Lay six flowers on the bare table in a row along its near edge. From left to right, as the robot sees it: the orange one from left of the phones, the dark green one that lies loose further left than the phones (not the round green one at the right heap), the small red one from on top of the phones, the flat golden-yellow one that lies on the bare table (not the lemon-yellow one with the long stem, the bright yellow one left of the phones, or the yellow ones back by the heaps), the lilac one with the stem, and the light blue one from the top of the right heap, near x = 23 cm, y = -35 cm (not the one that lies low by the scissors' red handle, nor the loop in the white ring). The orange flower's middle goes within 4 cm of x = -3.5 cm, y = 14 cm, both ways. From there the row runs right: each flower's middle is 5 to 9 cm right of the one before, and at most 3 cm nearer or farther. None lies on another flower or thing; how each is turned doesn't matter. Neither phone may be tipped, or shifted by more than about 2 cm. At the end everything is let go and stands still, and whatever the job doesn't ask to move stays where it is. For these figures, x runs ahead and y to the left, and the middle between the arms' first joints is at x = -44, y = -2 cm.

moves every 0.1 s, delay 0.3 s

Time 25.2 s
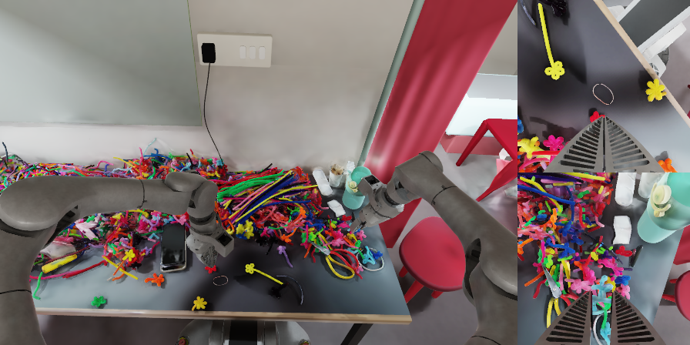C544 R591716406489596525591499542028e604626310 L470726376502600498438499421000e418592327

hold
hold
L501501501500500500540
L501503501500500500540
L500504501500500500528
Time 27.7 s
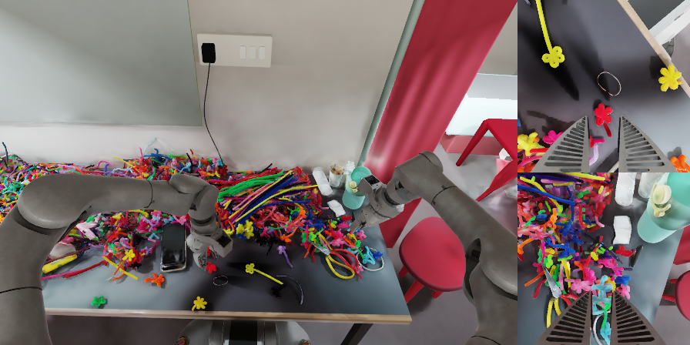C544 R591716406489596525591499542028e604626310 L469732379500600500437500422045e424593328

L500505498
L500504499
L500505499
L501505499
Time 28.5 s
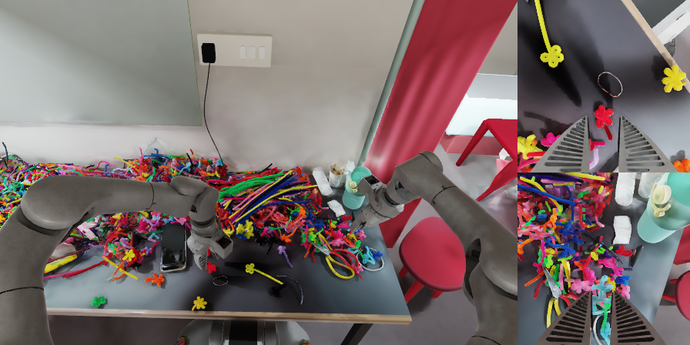C544 R591716406489596525591499542028e604626310 L469734380500600500437500422045e425595329

L500505500
L500505499
L500505499
L500504500
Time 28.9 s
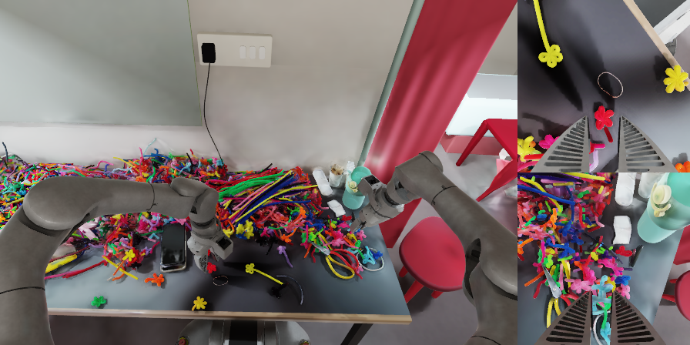C544 R591716406489596525591499542028e604626310 L469736379500600500438500422045e425595329

L500505500
L500505500
L500504499
L499504499
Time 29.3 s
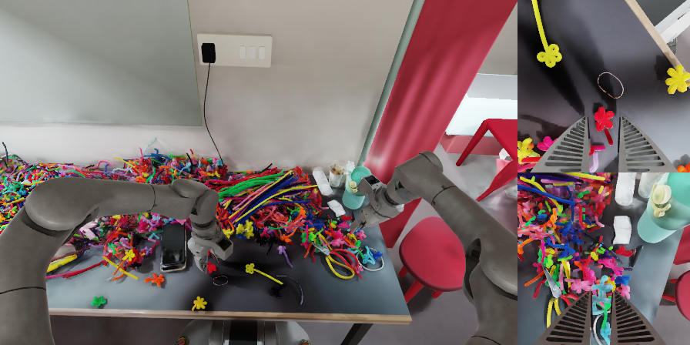C544 R591716406489596525591499542028e604626310 L469737379500600500438500422045e425596330

L499505499
L500504499
L500503500
L500504500
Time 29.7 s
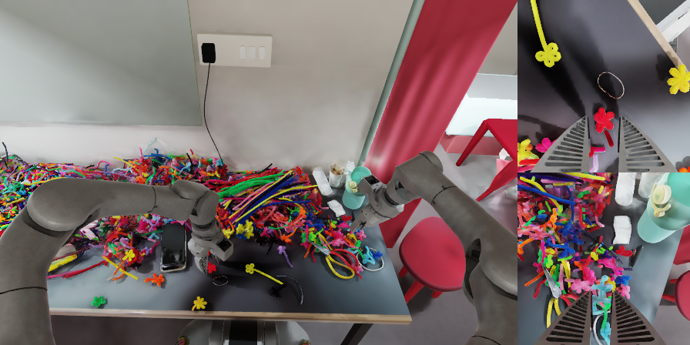C544 R591716406489596525591499542028e604626310 L469738379500600500438500422045e426597330

L500503500
L500502500
hold
hold
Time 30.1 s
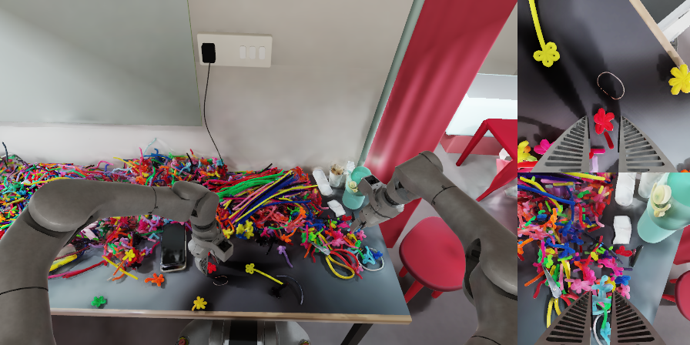C544 R591716406489596525591499542028e604626310 L469739379500600500438500422045e426598330

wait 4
L500500500500500500495
L500500500500500500495
L500500500500500500495
L500500500500500500495
L500500500500500500495
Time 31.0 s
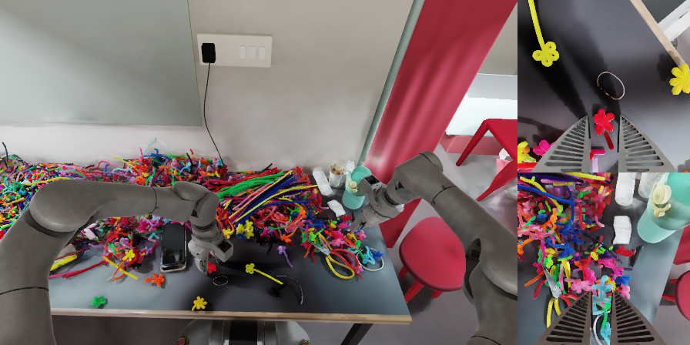C544 R591716406489596525591499542028e604626310 L469739379500600500438500422042e426598330

L500500500500500500495
L500500500500500500495
L500500500500500500495
L500500500500500500495
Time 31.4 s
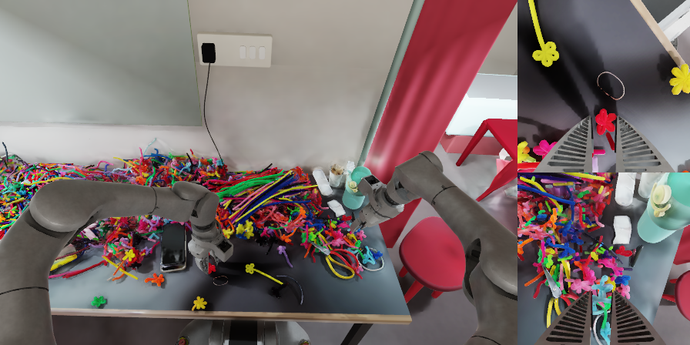C544 R591716406489596525591499542028e604626310 L469739379500600500438500422034e426598330

L500500499500500500495
L500500499500500500495
L500500500500500500495
L500494500500500500508
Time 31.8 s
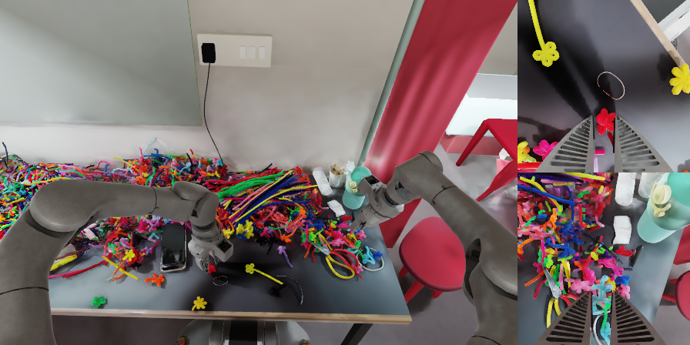C544 R591716406489596525591499542028e604626310 L469739379500600500438500422029e426598330

L500487500
L500467499500500500495
L500451499500500500495
L501465502500500499495
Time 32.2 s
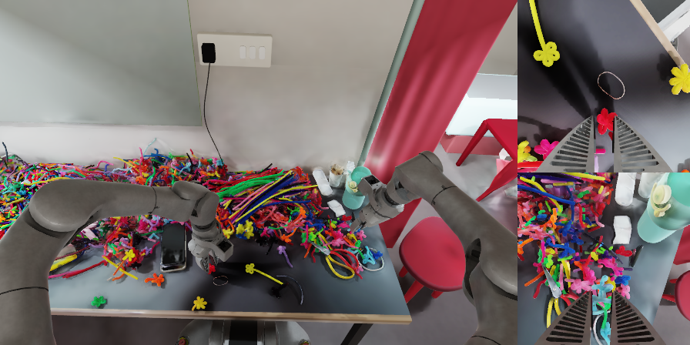C544 R591716406489596525591499542028e604626310 L469738380500600500437500422027e425597330

L500486502500499499495
L500497499500499500495
L500498499500499500495
L500498499500499500495
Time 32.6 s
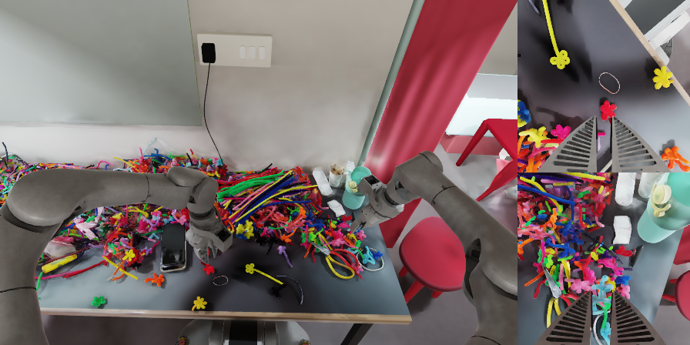C544 R591716406489596525591499542028e604626310 L469726380500600500437500423019e423590327

L500499499500499500495
L500499500500500500495
L500499500500500500495
hold
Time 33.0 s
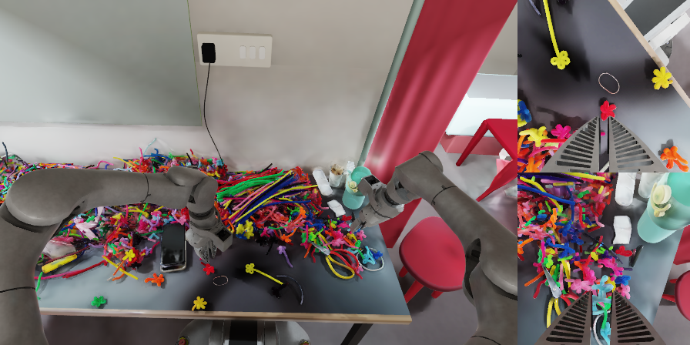C544 R591716406489596525591499542028e604626310 L469725379500600500437500422010e423589327

hold
hold
hold
L498500499500492500529
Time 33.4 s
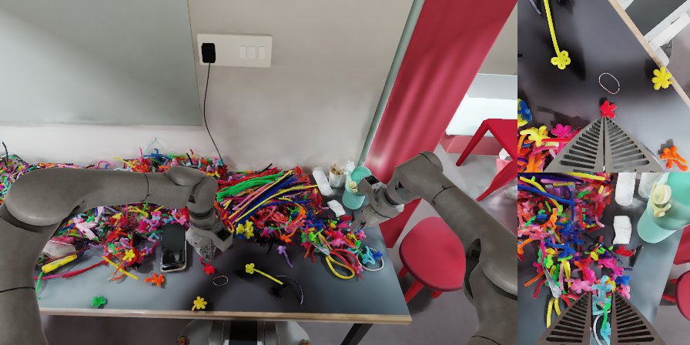C544 R591716406489596525591499542028e604626310 L469725380500600500437500422000e423589327

L495501499500485500529
L494501501500482500517
L495500501500481500500
L494502501500481500500
L493504500500482500500
L493504499500482500500
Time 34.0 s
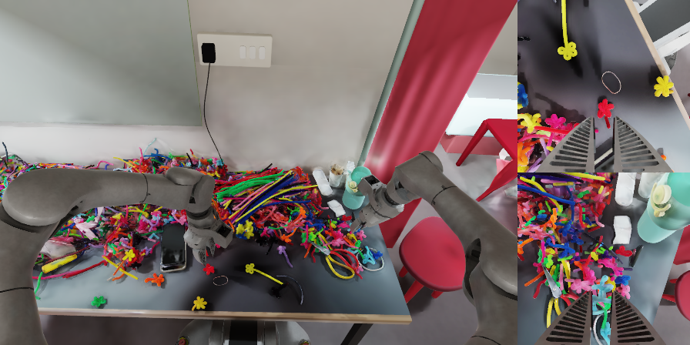C544 R591716406489596525591499542028e604626310 L468725379500600500455500411028e422589326

L494504499500482501500
L496510499500489501500
L498515500500497500500
L500517500
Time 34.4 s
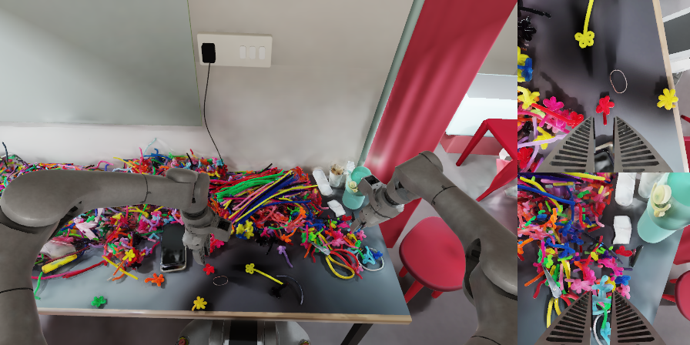C544 R591716406489596525591499542028e604626310 L465726380501600500480500402028e421590327

L501513500
L501513500
L500514501
L500513501
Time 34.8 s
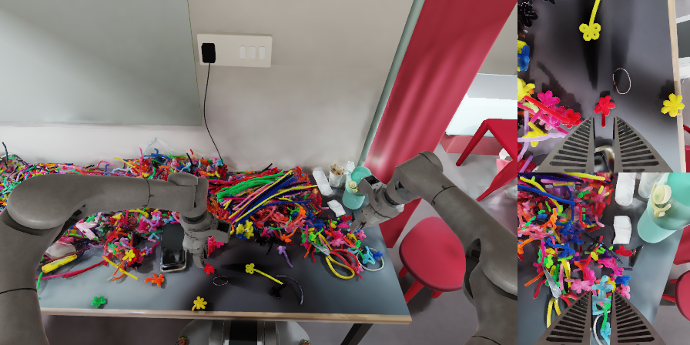C544 R591716406489596525591499542028e604626310 L465730380501600500487500401028e421593328

L500510502
L500505502501501501495
L500502502501501501495
L500501501501500500494
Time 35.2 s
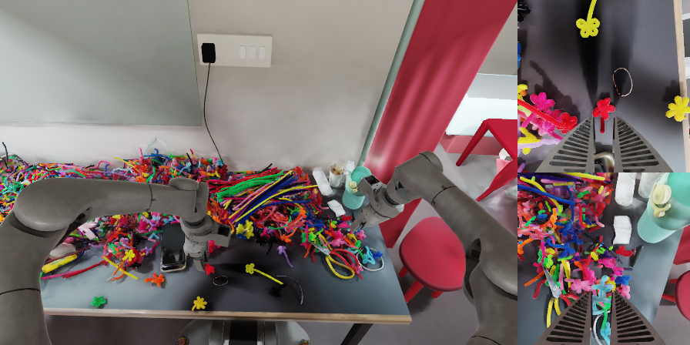C544 R591716406489596525591499542028e604626310 L465735379501600499487499401028e422595329

L499501502500500500494
L499501501500500500494
L500501501500500500494
L501501500500501500494
